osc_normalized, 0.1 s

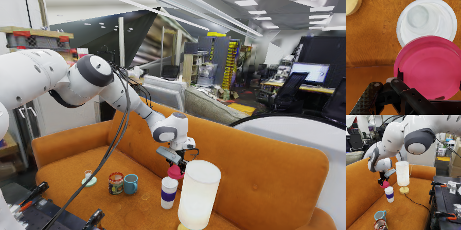R 665 -206 204, 6 0 -100, 29 96 2, 71. Camera -75 -454 820, 87 34 -34, 39 -92 7

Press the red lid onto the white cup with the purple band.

[-0.029, 0.006, -0.008, 0.001, 0.004, -0.001, 0.29]
